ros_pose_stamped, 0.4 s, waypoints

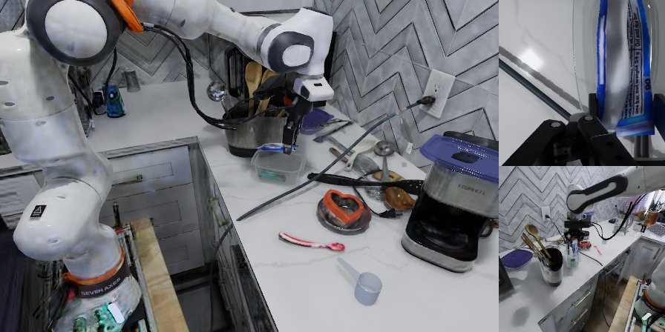R 538 44 128, -9 5 -100, 75 66 -3, 45. Camera 107 -559 574, 37 73 -57, 89 -45 -1
pose: {position: {x: 0.5380, y: 0.0445, z: 0.1284}, orientation: {x: -0.410, y: -0.911, z: -0.004, w: 0.049}}
gripper: {position: 0.0447}

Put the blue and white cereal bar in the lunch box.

pose: {position: {x: 0.5441, y: 0.0509, z: 0.1295}, orientation: {x: -0.425, y: -0.904, z: -0.017, w: 0.038}}
gripper: {position: 0.0050}
